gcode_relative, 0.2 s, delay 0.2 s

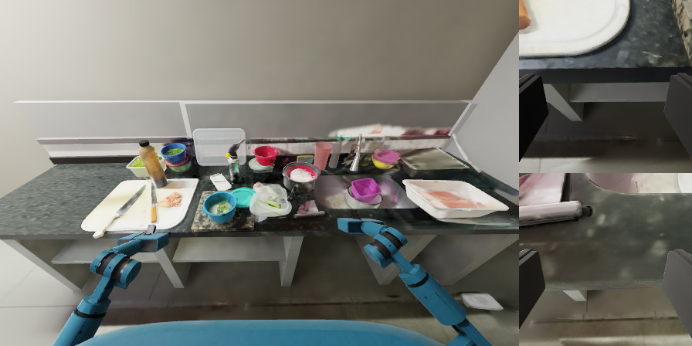R 588 -413 113, 74 -2 -67, -2 -100 1, 65. L 535 426 86, 75 2 -66, 1 -100 -1, 63. Base. Camera 57 3 763, 81 -2 -58, -1 -100 1

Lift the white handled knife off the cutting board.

T1 G91 G1 X0.0 Y0.0 Z0.0 A0.0 B0.0 C0.0 S64.1
T2 G91 G1 X0.0 Y0.0 Z0.0 A0.0 B0.0 C0.0 S62.3
M100 (base) 10.4 0.7 0.0
